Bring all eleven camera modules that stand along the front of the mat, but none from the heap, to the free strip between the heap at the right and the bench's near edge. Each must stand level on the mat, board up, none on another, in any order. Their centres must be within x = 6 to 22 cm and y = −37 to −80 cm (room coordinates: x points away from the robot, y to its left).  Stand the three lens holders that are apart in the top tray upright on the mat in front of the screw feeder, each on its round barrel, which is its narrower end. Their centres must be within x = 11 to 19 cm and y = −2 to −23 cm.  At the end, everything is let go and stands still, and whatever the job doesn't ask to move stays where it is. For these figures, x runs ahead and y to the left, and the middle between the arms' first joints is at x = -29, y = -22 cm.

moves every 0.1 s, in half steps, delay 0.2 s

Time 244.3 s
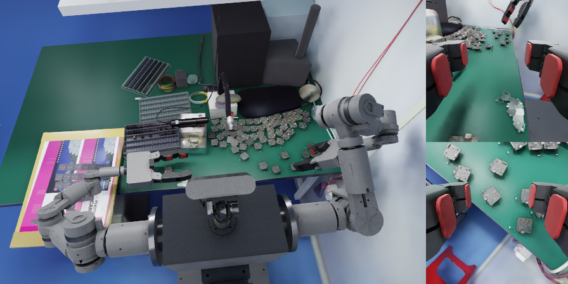C560 R609791393470590530571500570106e584655361 L451794386596520518519498402106e342735308

L481506494
L502498498
hold
hold
hold
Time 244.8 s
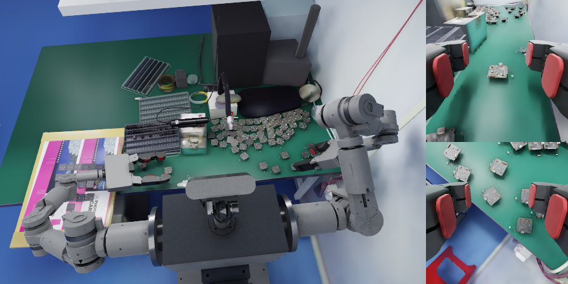C560 R609791393470590530571500570106e584655361 L431803389591531526525506403106e338732302

L502508500500502498500
L504516500500504500500
L504516500500504500500
L504514498500504500500
L502510500
L502510500
L502510500
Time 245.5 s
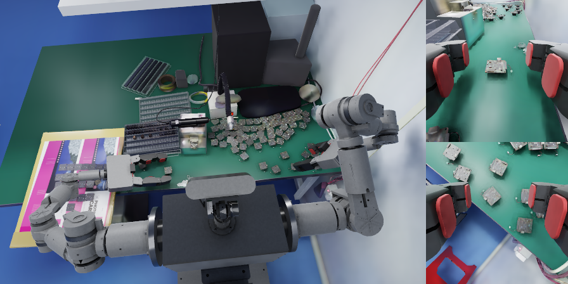C560 R609791393470590530571500570106e584655361 L432807388592532523522505403106e340734306

L500508500
L500508500
L500508500
L500506500
L500504500
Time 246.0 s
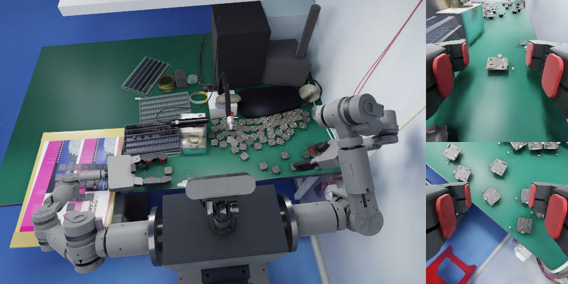C560 R609791393470590530571500570106e584655361 L432809389592532523522506403106e342736307

L500504500
L500506500
L502504500
L500504500
L500504500
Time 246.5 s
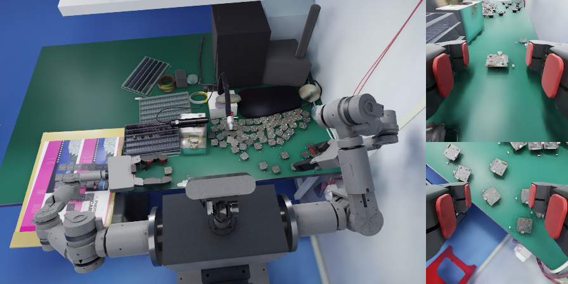C560 R609791393470590530571500570106e584655361 L432810389592531523522506403106e342737307

L500504500
L500504500e509506509
L500506500
L500506500e509506509
hold
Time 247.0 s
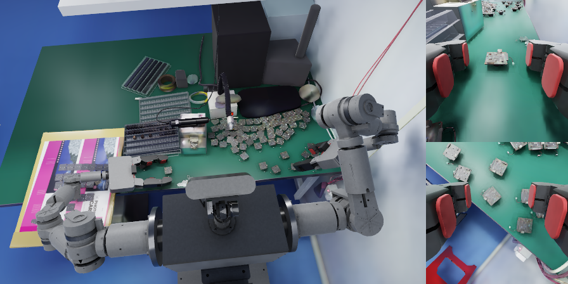C560 R609791393470590530571500570106e584655361 L432812389592532523522506403106e343738308

L500504500
L500506500
hold
hold
hold
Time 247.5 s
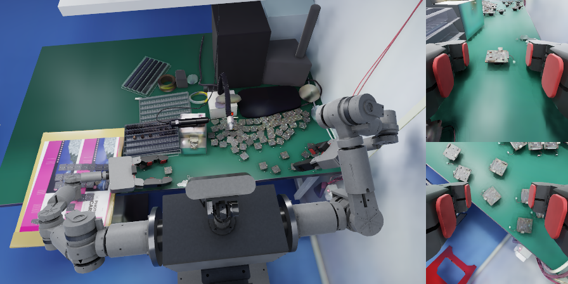C560 R609791393470590530571500570106e584655361 L432813389592531523522506403106e344738308

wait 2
L500498500502502500464
L500498500500502500464
L500498500500500500508
hold
L500500500500500500460
L500500500500500500460
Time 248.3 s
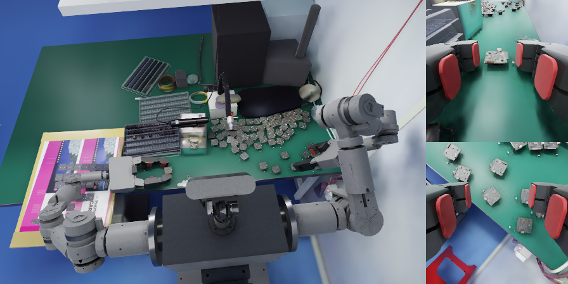C560 R609791393470590530571500570106e584655361 L433812389593531522521506403065e344739309

L500500500500500500466
L500500500500500500492
L500502500
hold
hold
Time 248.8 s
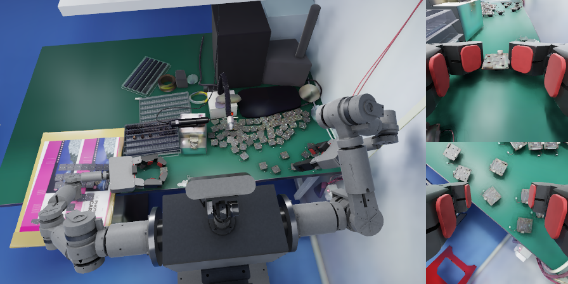C560 R609791393470590530571500570106e584655361 L432812389592531523522506403003e344738309

hold
L500474500
L500448500
L498438500
L500432502
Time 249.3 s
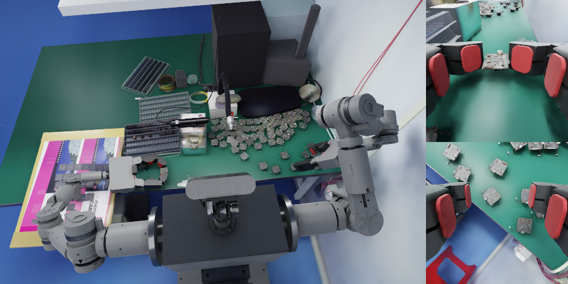C560 R609791393470590530571500570106e584655361 L434807388593530522521506402003e342736307

L498462502
L498492502
hold
hold
hold
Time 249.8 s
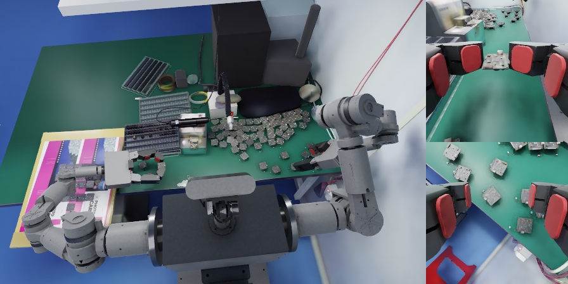C560 R609791393470590530571500570106e584655361 L432798389592531523522507403003e338731304

L508506499e504504504
L536518498500502500498e509512507
L573530494502506502498e515522510
L606536492504506504498e521530511
L628536491505506505498e525536509
L640526488508506503498e531542510
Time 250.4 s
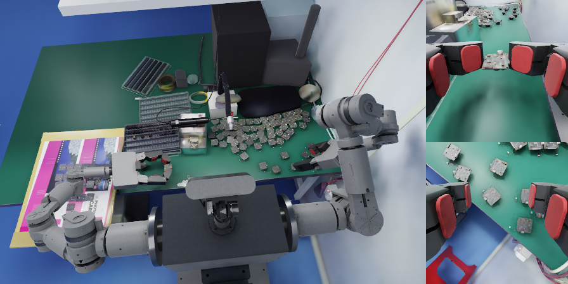C560 R609791393470590530571500570106e584655361 L446804388592532520519508402003e340734305

L648510491512504501498e534544506
L648488495514500498498e536544504
L637468498517498496498e534542500
L621454502517496496498e532538498
L594450507515494496498e529532497
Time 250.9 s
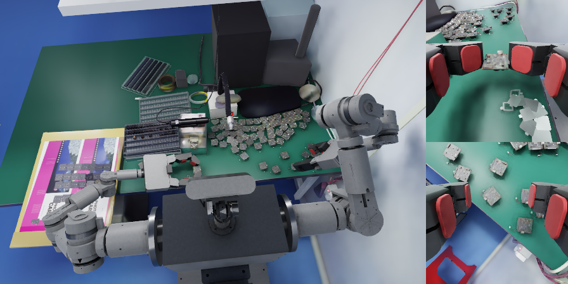C560 R609791393470590530571500570106e584655361 L484804386593530522517519403003e348744306

L570452506511496495498e522524499
L538470504506498497498e514514500
L514490504e506506499
hold
hold
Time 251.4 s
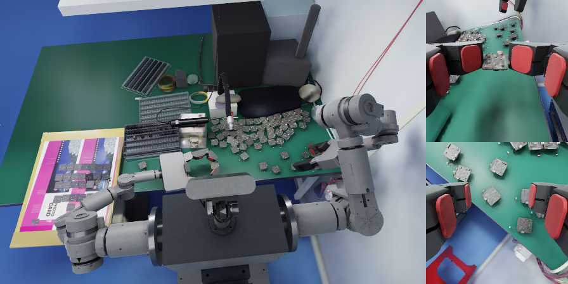C560 R609791393470590530571500570106e584655361 L501794387593525527520527406003e353751306

hold
hold
L508502503498498500498e504506498
L529506509498494498498e520516500
L556512517496490496498e539530507
L582516522493486495498e557540509
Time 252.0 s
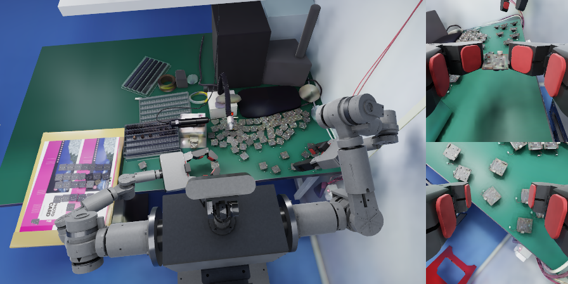C560 R609791393470590530571500570106e584655361 L503795389592525529522527406003e357753306

L598520520491484495498e573546509
L609520515490482497498e586548504
L612520507486482498498e595546501
L609516499486482498498e599540498
L604508488488484501498e598534491
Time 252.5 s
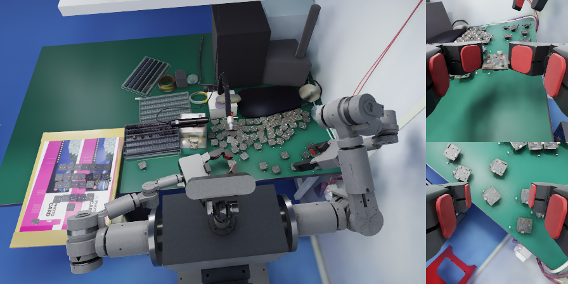C560 R609791393470590530571500570106e584655361 L529800393588525540538516409003e375763307

L592506485488486501498e592526487
L584516474482488500498e586520484
L559506479488490501498e564512487
L532498488494494501498e535506494
L511500495e512502497
